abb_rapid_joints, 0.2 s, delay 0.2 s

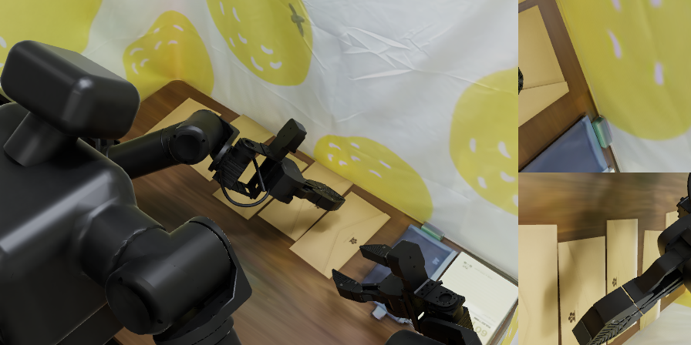R joints 14 -42 -15 -94 -17 -6 84, 378 -284 66, 20 85 -50, 98 -18 9, 70. L joints -29 6 -44 -100 53 55 29, 485 -181 68, 56 -55 -62, -58 -79 19, 0. Camera -218 -544 1056, 51 41 -76, 63 -78 0
T_ROB_R: MoveAbsJ [13.9,-42.5,-14.6,-94.0,-16.7,-5.9,83.6], vmax, fine, tool0;
T_ROB_R: g_MoveTo 70.1;
T_ROB_L: MoveAbsJ [-29.4,6.4,-43.8,-99.9,52.9,55.0,29.4], vmax, fine, tool0;
T_ROB_L: g_MoveTo 0.0;

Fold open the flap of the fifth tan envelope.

T_ROB_R: MoveAbsJ [13.2,-41.8,-12.9,-93.5,-15.6,-6.5,82.4], vmax, fine, tool0;
T_ROB_R: g_MoveTo 69.9;
T_ROB_L: MoveAbsJ [-31.1,7.0,-46.3,-97.0,52.8,51.9,29.0], vmax, fine, tool0;
